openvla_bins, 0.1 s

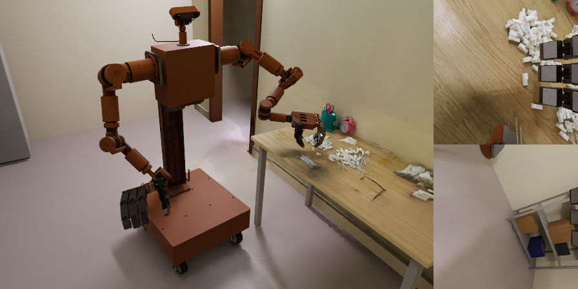R -260 312 1470, 46 89 4, 71 -39 59, 114, tips -129 -30 147, -226 -162 111, -205 -196 107, -176 -221 95. L 521 -6 1967, -17 84 51, 76 -22 61, 69, tips -134 56 132, -162 133 128, -138 161 127, -111 185 116. Base. Camera 987, 0 -88 -47

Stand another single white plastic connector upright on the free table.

128 128 128 128 128 128 255 128 128 128 128 128 128 128 128 128 128 128 128 128 131 127 126 129 129 145 128 128 128 128 128 128 128 128 128 128 128 128 128 128 128
